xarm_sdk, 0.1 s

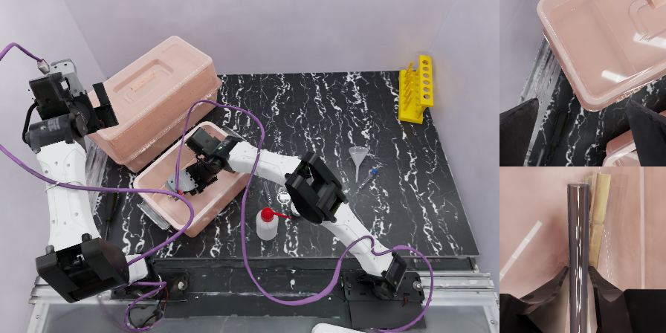R 295 211 30, -12 62 -77, 71 60 37, 18. L 335 428 297, 76 28 -59, 35 -94 0, 91. Camera -176 11 941, 50 3 -86, 1 -100 -3
right.set_servo_cartesian([294.7, 211.2, 30.1, 154.6, -31.3, 143.7])
right.set_gripper_position(168)
left.set_servo_cartesian([335.1, 428.1, 296.6, -179.8, -54.0, 20.1])
left.set_gripper_position(850)

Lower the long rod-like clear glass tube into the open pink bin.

right.set_servo_cartesian([287.0, 204.1, 47.2, 158.4, -31.5, 141.3])
right.set_gripper_position(107)
left.set_servo_cartesian([335.1, 427.9, 296.7, -179.8, -54.1, 20.1])
